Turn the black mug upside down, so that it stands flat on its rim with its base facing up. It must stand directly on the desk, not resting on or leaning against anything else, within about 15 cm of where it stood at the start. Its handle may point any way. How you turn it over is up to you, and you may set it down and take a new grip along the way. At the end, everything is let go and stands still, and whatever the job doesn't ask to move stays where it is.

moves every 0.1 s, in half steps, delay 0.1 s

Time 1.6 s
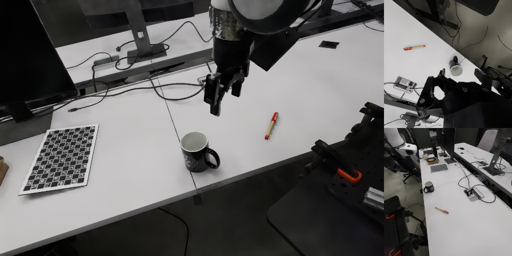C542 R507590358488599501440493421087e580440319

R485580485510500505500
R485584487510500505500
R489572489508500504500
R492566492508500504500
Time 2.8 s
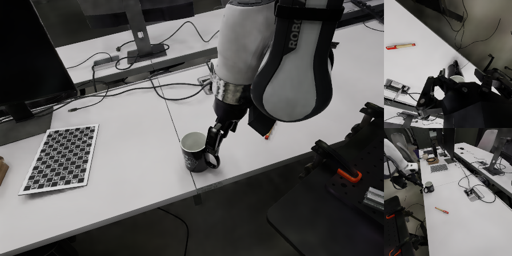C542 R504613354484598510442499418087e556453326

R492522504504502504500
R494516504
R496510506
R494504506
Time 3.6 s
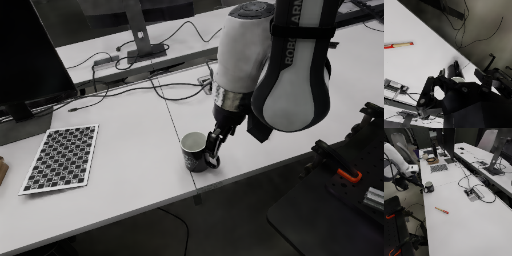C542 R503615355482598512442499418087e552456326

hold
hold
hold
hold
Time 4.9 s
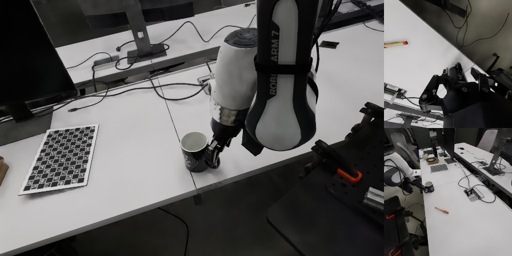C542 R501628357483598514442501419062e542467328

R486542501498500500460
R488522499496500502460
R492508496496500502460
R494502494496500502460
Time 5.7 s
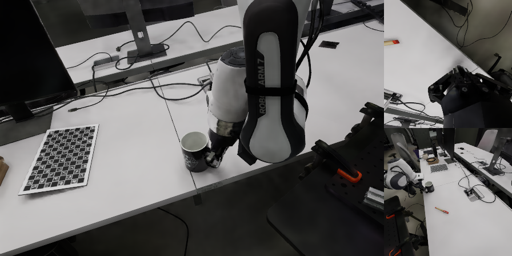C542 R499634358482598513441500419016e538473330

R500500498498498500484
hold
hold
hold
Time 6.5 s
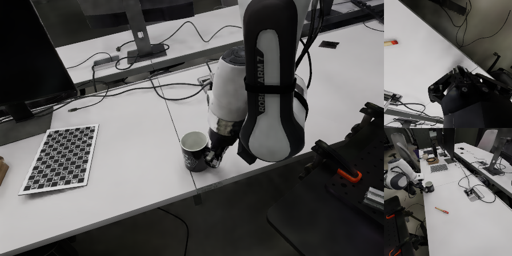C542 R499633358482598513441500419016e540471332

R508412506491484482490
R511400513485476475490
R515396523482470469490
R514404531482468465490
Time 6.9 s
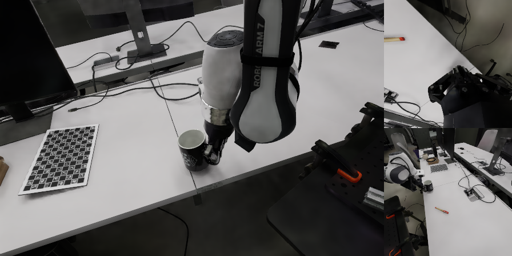C542 R500625357493600504450500413016e547464333

R512416535484466463490
R508432530486464463490
R501444524486464461490
R497452522488464459490
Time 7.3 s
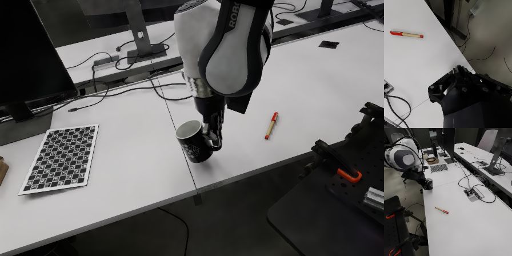C542 R502616362512599495466500406016e555458336

R493454524490464459490
R490460529492464458490
R486468529493464456490
R482474529497464454490
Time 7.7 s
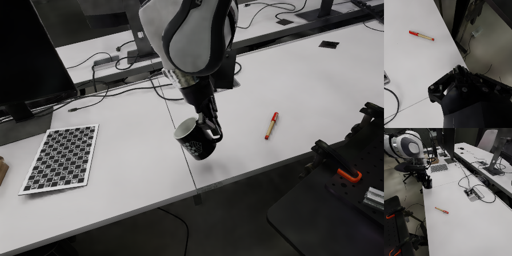C542 R502610365531595493482499402016e554459337

R477478525499462454490
R473480524501462454490
R471480524503464454490
R469482526507464452490
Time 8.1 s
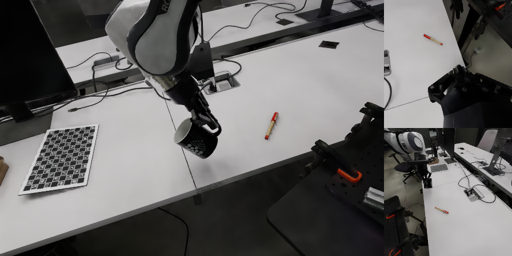C542 R500606368553585500503498400016e546467337

R469482526509464451490
R467484526511462453490
R467486524513462453490
R465486522517462453490
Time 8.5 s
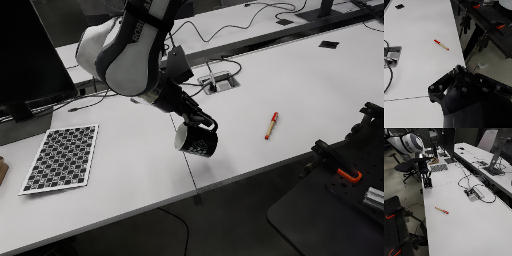C542 R498605370567573511519498402016e538476335

R465486518519464453490
R463488514523464453490
R463488512525464454490
R461490510528462456490
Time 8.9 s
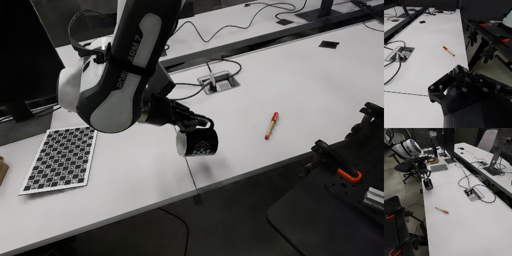C542 R494605371578556529536497407016e529489330

R460490506528462456490
R464496504528466460490
R466504500528468464490
R472512502524476473490
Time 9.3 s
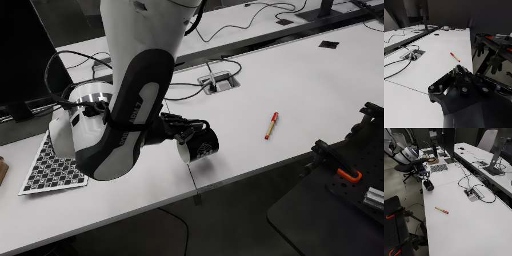C542 R490608371579536550554497416016e523504321

R476514503523482479490
R480506505519488485490
R482500507515492489490
R482492507512494493490
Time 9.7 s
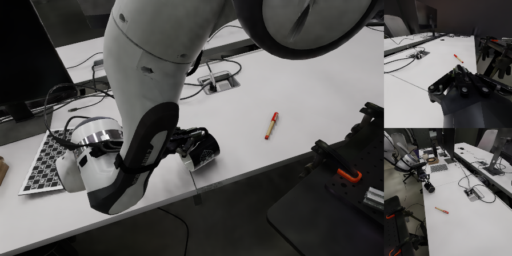C542 R489615371578527556559497420016e521514317

R484488505512496493490
R484492503510496495490
R486498501510496495490
R488504501510496497490
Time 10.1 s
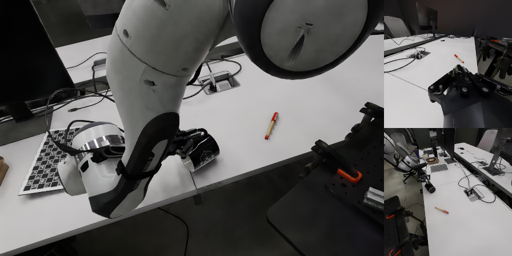C542 R489615371579526556559497419016e521518317

R488504501510494497490
R490504501510494499490
R490504501508494500490
R490504501508494500490
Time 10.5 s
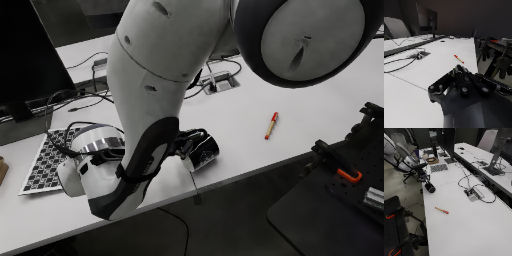C542 R489615371579525556559497419016e521520316

R490504501508494500490
R490504501508494500490
R490504501508494500490
R492504500506496500490
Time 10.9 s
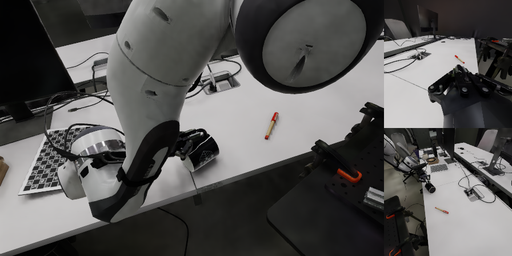C542 R488615371578523558560498420016e521521315

R496502502
R498502500
hold
hold
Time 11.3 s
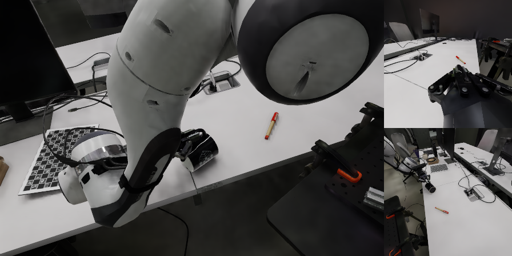C542 R488615371577522560561500421016e521522314

hold
R498502500498500502514
R498502500498500502510
R498502500498500502510
hold
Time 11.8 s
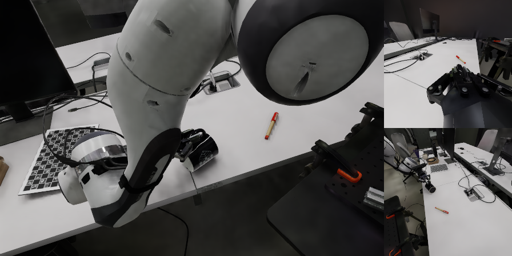C542 R487616371577522560561500421026e521522314

hold
R502496500
R502496500
R502496500
R502496500
R502496498
R502496498
R502498498489502515500
R502500498480502527500
R508498498472502536500
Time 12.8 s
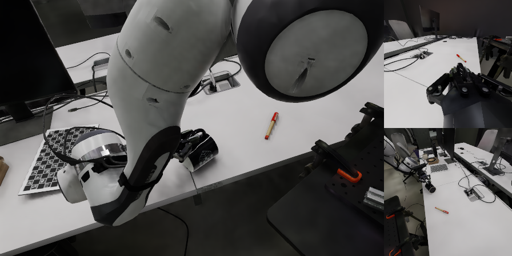C542 R485618372575529559562500422026e521517316

R516490495466504540500
R525486491464504542500
R531488486464504542500
R537488482464506542500
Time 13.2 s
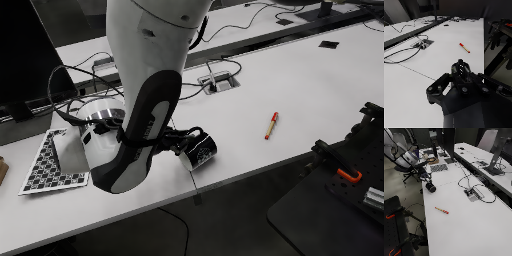C542 R482619374565554553563501422026e525500323

R539490478462506542500
R537492478462506542500
R535492480462504542500
R533492482464504542500
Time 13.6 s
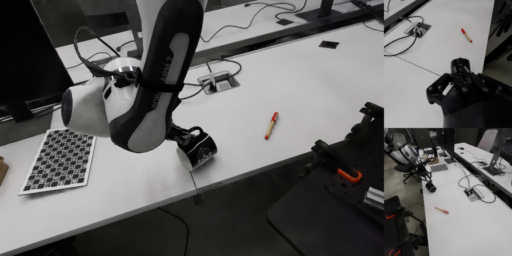C542 R483619373550576541562501422026e533483331

R533492482462504542500
R529492482462502540500
R527492484462500540500
R523492487462500540500
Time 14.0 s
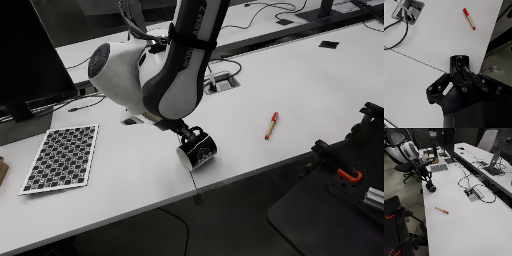C542 R483619372530592526561502421026e542472339

R521492489462500540500
R520492491462500540500
R518492491464500540500
R516494493464500540500
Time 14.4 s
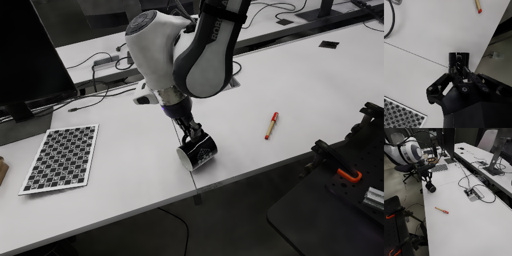C542 R484619370508599508561501420026e552467347

R514496493464498542500
R512496495464498542500
R510500497464500542500
R506506498465500544500
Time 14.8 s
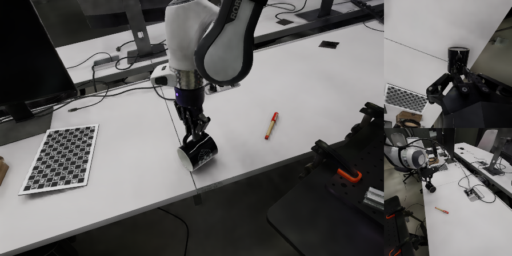C542 R485616370487599490561500421026e565467359

R502512498465500544500
R496514496463500546500
R492514496463500548500
R488514495461502550500
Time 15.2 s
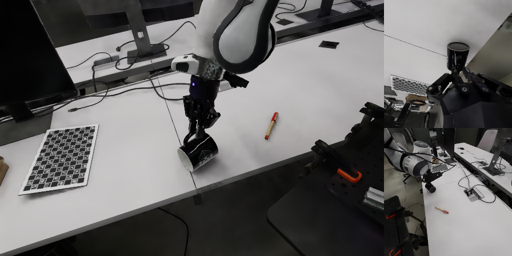C542 R486615369467591474561500421026e583475373

R484514495461502550500
R482514495470502538500
R482516493479502525500
R482516493489500513500
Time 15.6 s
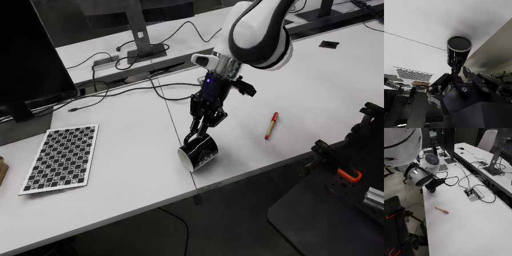C542 R486615370449577463560500420026e601489384

R484516493494498504500
R488516499
R494516502
R498518502
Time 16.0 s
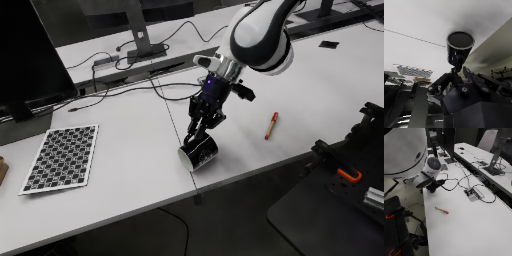C542 R484615369447575461560501420026e604494385

R502518500
R504516500
R506512500
R504506502
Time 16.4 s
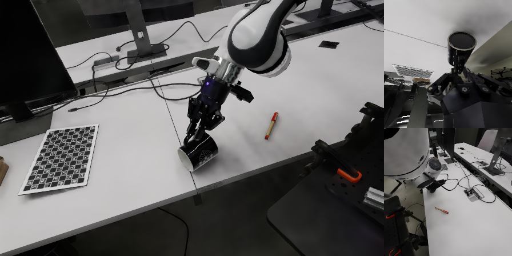C542 R484617369447575460560500420026e603495386

R504502500
hold
hold
hold
R502498500502500500474
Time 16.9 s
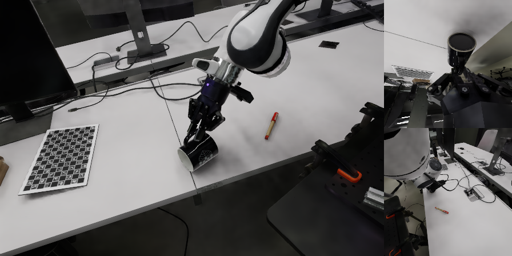C542 R484617369448575460560500420026e603495386

R502498500502500500474
R502498500502500500477
R502498500502500500484
R502498500502500500484
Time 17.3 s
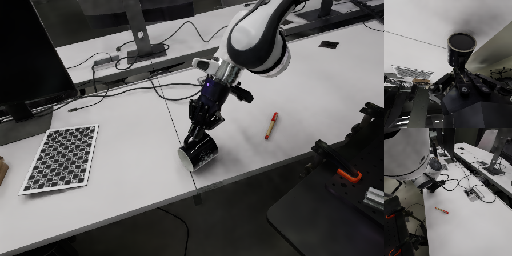C542 R484617369448575460561500420016e602495386

R502498500502500500484
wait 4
R500476500
R498456498502500498490
R494438498507502490490
R488426497513504481490
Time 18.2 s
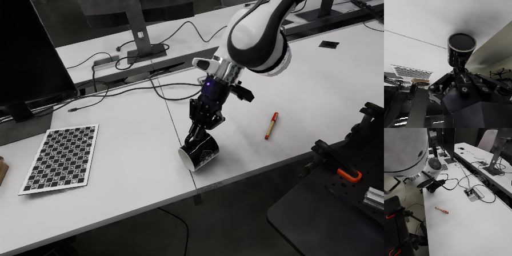C542 R484615369449577461561501421016e600491384

R484428495520506471490
R480436495528506460490
R480452497533508454490
R482466503535508450490
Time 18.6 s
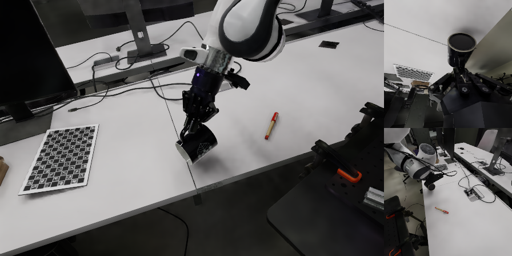C542 R481608367460587470561500420016e589476375

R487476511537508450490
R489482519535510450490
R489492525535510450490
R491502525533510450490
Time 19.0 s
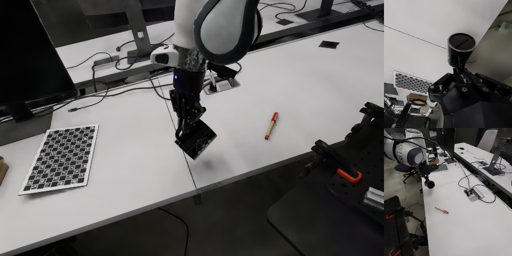C542 R478605367481597488559501419015e569462357

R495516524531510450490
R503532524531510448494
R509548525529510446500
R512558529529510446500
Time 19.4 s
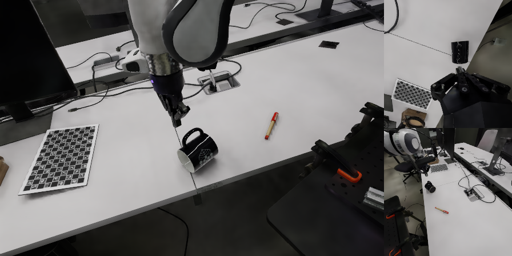C542 R476603368504600505557502418000e559459344

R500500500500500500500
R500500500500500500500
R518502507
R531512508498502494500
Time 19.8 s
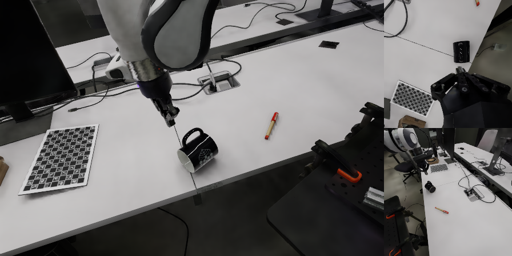C542 R472600368506599510556505418000e555460341

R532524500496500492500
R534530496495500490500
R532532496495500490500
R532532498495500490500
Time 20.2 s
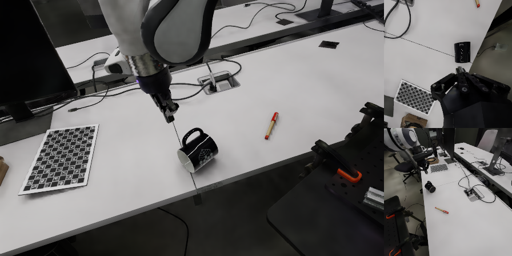C542 R472599368506599511556505418000e556459341

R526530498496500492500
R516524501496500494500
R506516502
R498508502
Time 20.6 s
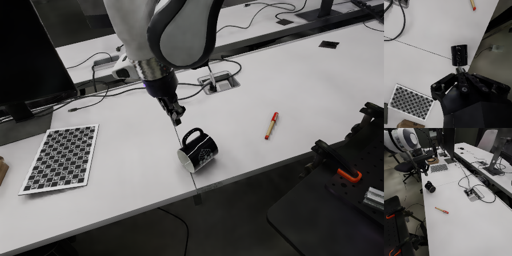C542 R477603368509599508556502417000e556460342

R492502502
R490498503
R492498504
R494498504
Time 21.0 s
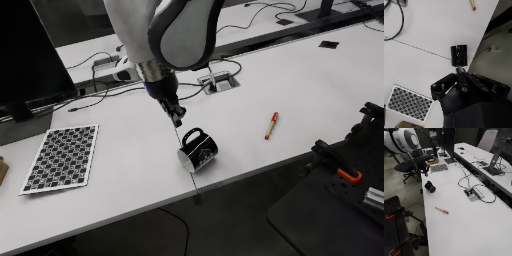C542 R476603368510599508557501418000e556460343

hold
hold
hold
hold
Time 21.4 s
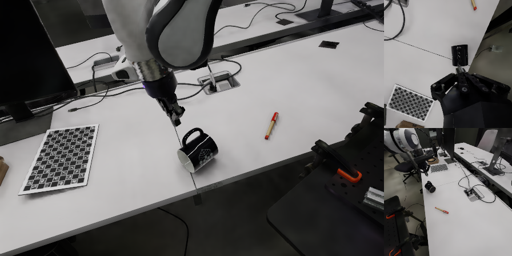C542 R476603368510599508556501417000e556461343

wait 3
R510500507491500511540
R519502513479500519540
R525504517468500528540
R529506518462500534540
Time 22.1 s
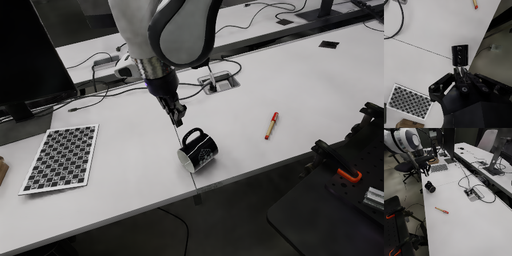C542 R477603370505600502557499418022e559461347

R527510514462502536539
R522512507462502536529
R516516497462502536520
R508518494460502538511
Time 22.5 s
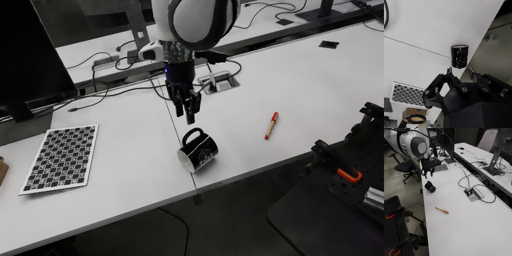C542 R481605374492599485558492419054e568462356

R504522492460502538500
R500524492460502540500
R493528490462504540500
R487528489462504540500
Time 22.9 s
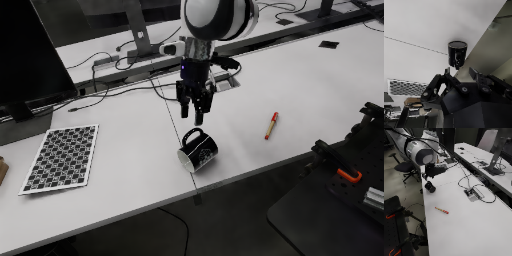C542 R485609373477590464561485423061e581471370

R481528489470506534500
R475526489477506525500
R475520489485506519500
R475514489489504515500
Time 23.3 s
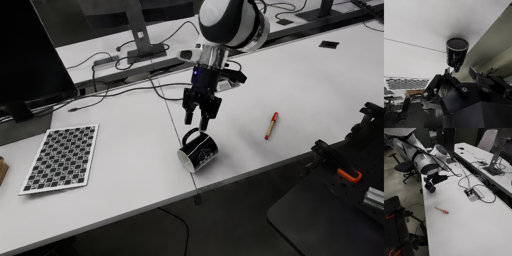C542 R485614372466581452563482425061e590482379

R478510493493504512500
R482510497495504510500
R486510499495506510500
R490506501494506508500
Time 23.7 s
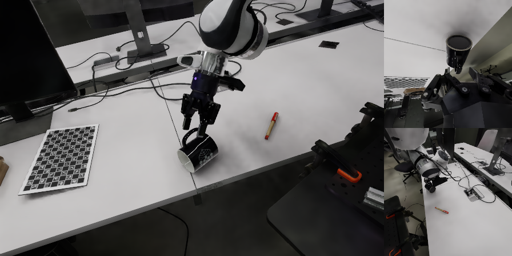C542 R483616370464578449564482426061e591487382

R492502502496506506500
R492498504498506506500
R492496504498506504500
R492494502500506504500
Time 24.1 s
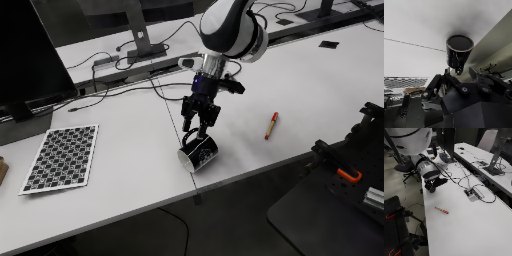C542 R483617370463577448564481426061e591489383

R492494502500506504500
R494494502
hold
hold
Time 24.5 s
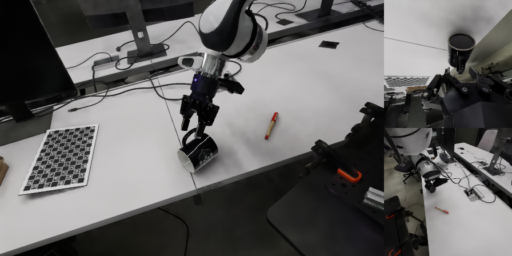C542 R482617371460576449563482424061e591489383

R504500496
R506500498
R506498498
R504498500
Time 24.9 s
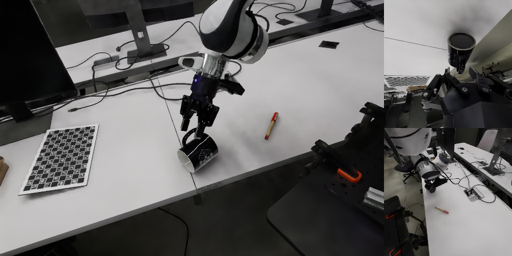C542 R482617370460576449562482424061e592489383

hold
hold
hold
R504502500500498498483
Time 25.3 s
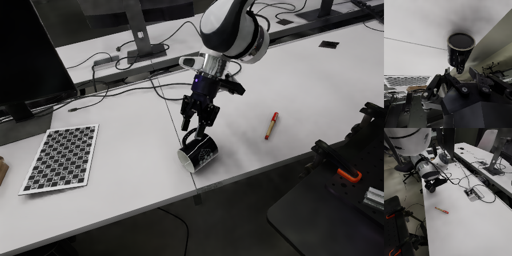C542 R482617370460576449562482424061e592489383

R508504498498496498483
R508504498498496498460
R508504498498498498460
R508504498498498496460
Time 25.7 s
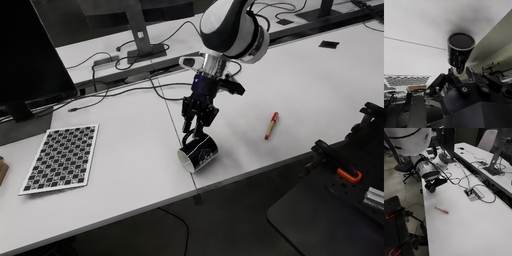C542 R482617370460576449563483424040e592489383

R508504498498498496463
R508504500498498496473
R508504500498498496483
R508504500498498496484
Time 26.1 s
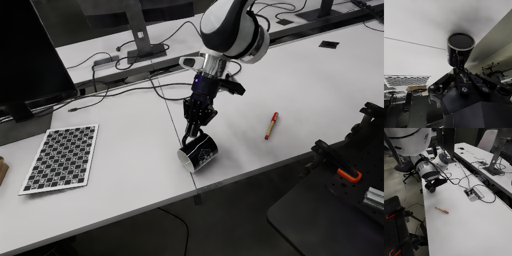C542 R482617370460576449563483424016e592489383

R508504500498498496484
R506504500498498498484
R504504500
R502504502
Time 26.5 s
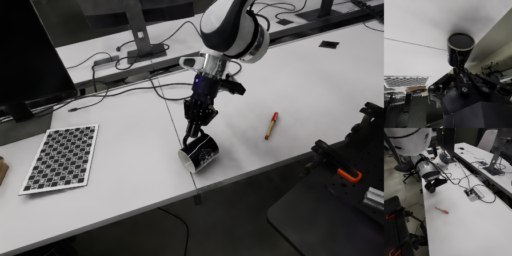C542 R483617370461576448563481425016e592489383

hold
hold
R500482500502500498490
R498458500
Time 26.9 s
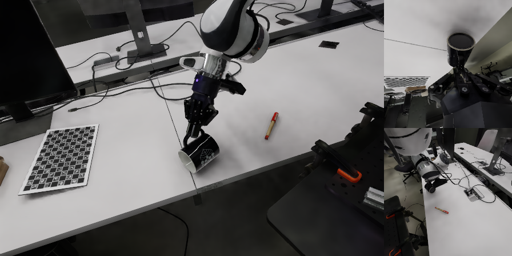C542 R483617370461576448563481425016e592488383

R496442498509500489490
R490426497517500483490
R484426493526502472490
R479430487534500462490
